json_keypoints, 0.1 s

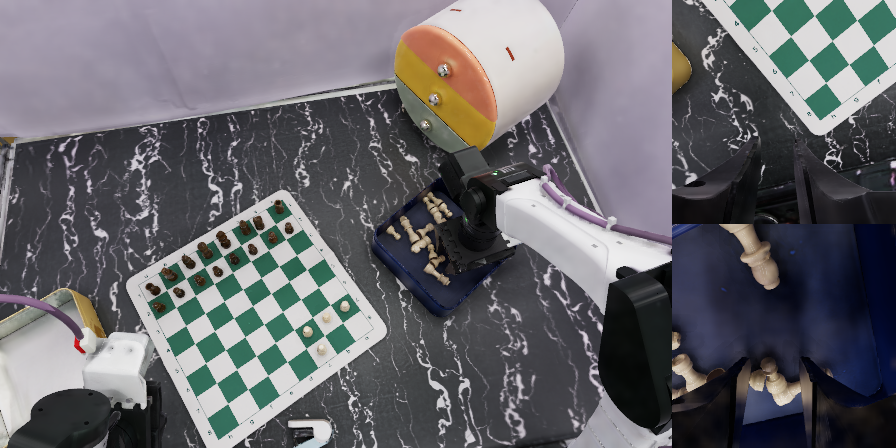R 359 -242 23, 3 -17 -99, -99 -13 0, 37. L 183 230 154, 56 -14 -82, -25 -97 0, 24. Camera 144 2 754, 39 -7 -92, -18 -98 0
{"right": {"points": [355.4, -222.0, 141.0, 386.7, -238.3, 22.8, 330.5, -245.7, 22.6]}, "left": {"points": [116.0, 246.9, 252.5, 177.1, 208.6, 154.0, 188.1, 251.6, 154.2]}}

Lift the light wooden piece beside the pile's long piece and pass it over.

{"right": {"points": [355.2, -221.7, 138.8, 387.2, -238.3, 20.8, 330.0, -245.8, 20.4]}, "left": {"points": [116.0, 247.0, 252.7, 176.8, 207.9, 154.2, 188.2, 252.3, 154.3]}}
